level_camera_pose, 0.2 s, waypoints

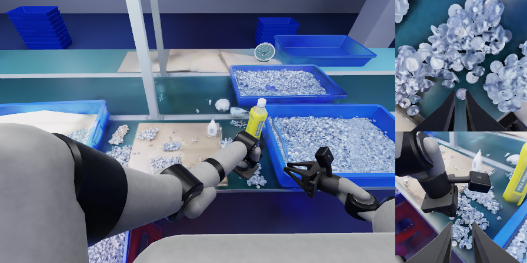R 293 519 354, -68 31 66, 70 -1 72, 20. L 178 666 429, 17 97 19, 71 1 -70, 10. Base. Camera 691, 0 71 70, 100 -1 0
R573630339432531566570499572020 L545667357517597519571501430010 B500500500

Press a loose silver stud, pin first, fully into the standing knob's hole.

R573630338432531566570499572021 L545667357517597519571501430011
